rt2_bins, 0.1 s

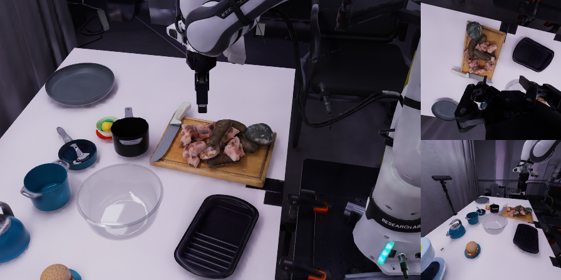R 467 -214 268, -1 -2 -100, -21 98 -1, 88. Camera 260 712 970, 15 -74 -66, -98 -20 0

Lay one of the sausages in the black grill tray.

0 128 127 128 129 128 128 0
